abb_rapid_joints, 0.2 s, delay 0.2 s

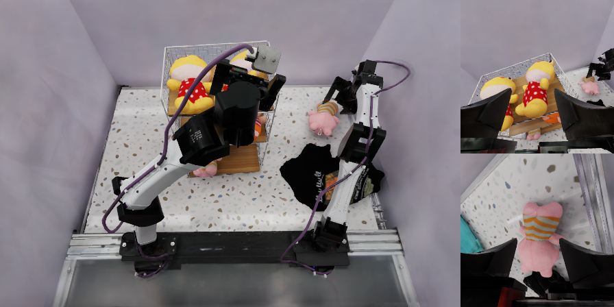R joints -19 147 145 -61 -13 12, 550 -441 96, 48 8 -87, -40 -87 -30, 88. L joints -69 108 143 -38 -61 12, 292 -26 535, 99 -13 -2, -14 -96 -24, 88. Camera -150 6 980, 47 0 -88, -1 -100 -1
T_ROB_R: MoveAbsJ [-19.1,147.3,145.3,-61.4,-13.3,12.4], vmax, fine, tool0;
T_ROB_R: g_MoveTo 87.9;
T_ROB_L: MoveAbsJ [-69.1,107.7,143.2,-37.7,-61.3,12.4], vmax, fine, tool0;
T_ROB_L: g_MoveTo 88.2;

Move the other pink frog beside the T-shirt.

T_ROB_R: MoveAbsJ [-19.1,147.8,137.0,-52.1,-15.2,15.6], vmax, fine, tool0;
T_ROB_R: g_MoveTo 88.6;
T_ROB_L: g_MoveTo 88.6;
